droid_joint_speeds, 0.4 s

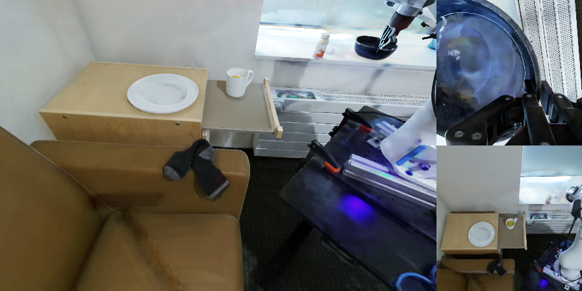R joints -46 36 -18 -111 24 155 -114, 285 -609 115, 10 -19 -98, -50 84 -21, 9. Camera 101 633 468, 47 -51 -72, -69 -72 6

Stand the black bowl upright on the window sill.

[-0.05, 0.06, 0.06, 0.02, 0.00, 0.05, -0.02, 1.00]
